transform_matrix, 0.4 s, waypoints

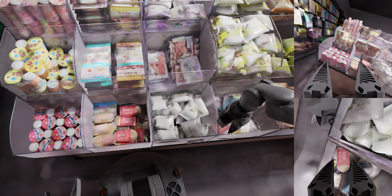R 322 -469 106, -6 -9 -99, 96 26 -8, 68. L 215 271 231, 93 2 -36, 14 -94 30, 119. Base. Camera 196 -15 948, 38 -12 -92, -23 -97 3
right matrix: -0.263 0.963 -0.063 0.322 0.962 0.257 -0.088 -0.469 -0.069 -0.084 -0.994 0.106; gripper: 0.068
left matrix: 0.329 0.137 0.934 0.215 0.327 -0.945 0.023 0.271 0.886 0.298 -0.355 0.231; gripper: 0.119
base: 0.000 0.000 0.000

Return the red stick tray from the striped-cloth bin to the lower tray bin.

right matrix: -0.263 0.963 -0.066 0.319 0.962 0.256 -0.090 -0.472 -0.070 -0.087 -0.994 0.080
